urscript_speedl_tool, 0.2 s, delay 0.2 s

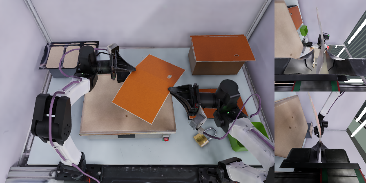R 116 639 406, -100 0 3, 0 -100 1, 3. L -29 655 510, 100 2 6, 1 -100 4, 42. Camera 937, -1 84 54, 100 2 0

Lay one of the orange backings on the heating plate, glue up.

speedl(in_tool([0.000, 0.000, 0.000, 0.00, 0.00, 0.00]), a=5) # right
rq_move(255) # right
speedl(in_tool([-0.004, 0.007, -0.001, -0.02, -0.02, 0.03]), a=5) # left
rq_move(134) # left
